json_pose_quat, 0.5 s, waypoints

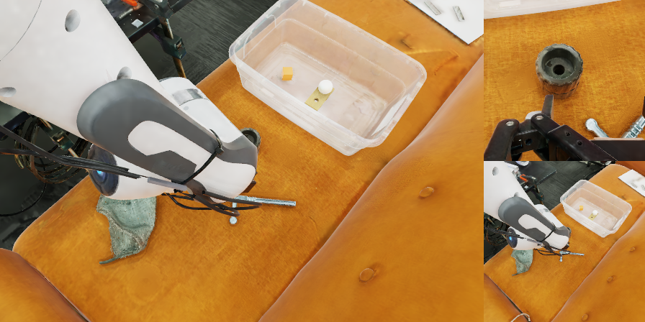R 412 101 90, 9 64 -76, 99 -16 -1, 87. Camera 626 -137 729, -29 33 -90, 75 66 0
{"arm": {"position": [0.412, 0.101, 0.090], "rotation": [0.230, -0.716, -0.606, -0.259], "gripper": 0.087}}

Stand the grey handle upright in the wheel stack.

{"arm": {"position": [0.446, 0.066, 0.082], "rotation": [0.140, -0.879, -0.357, -0.284]}}
